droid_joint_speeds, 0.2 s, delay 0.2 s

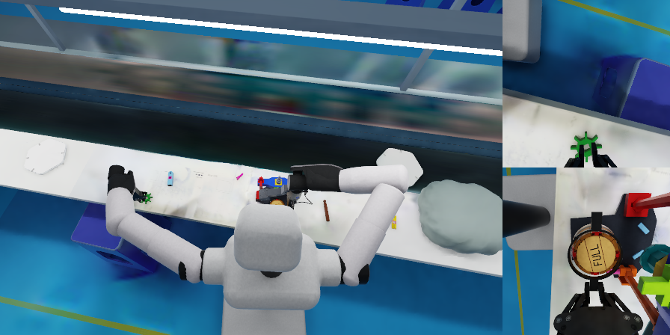R joints 108 33 -128 -114 71 55 20, 314 -101 126, -1 1 -100, 100 -3 -1, 13. L joints -83 62 127 -38 100 -54 38, 361 622 56, 0 0 -100, -14 99 0, 12. Camera -113 34 1297, 47 3 -88, 2 -100 -2

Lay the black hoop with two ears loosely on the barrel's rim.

[-0.05, -0.04, 0.01, 0.03, 0.07, 0.04, -0.09, 1.00, 0.00, 0.00, 0.00, 0.00, 0.00, 0.00, 0.00, 0.84]
